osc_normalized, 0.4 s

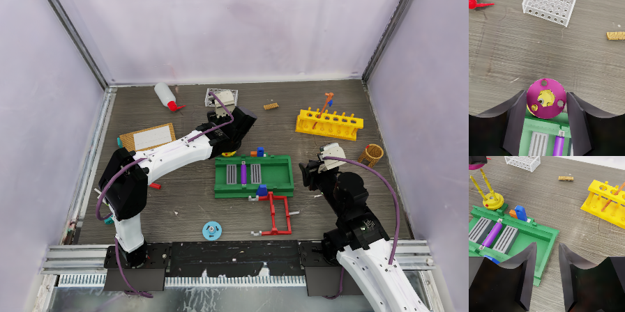R 225 -223 202, 92 34 -19, 34 -94 0, 27. L 387 19 177, 86 13 -49, 19 -98 6, 48. Camera -171 -29 950, 50 2 -87, -1 -100 -3

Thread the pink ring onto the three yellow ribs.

[0.000, 0.000, 0.000, 0.000, 0.000, 0.000, 0.37, 0.000, -0.008, -0.051, 0.001, -0.006, 0.003, 0.20]
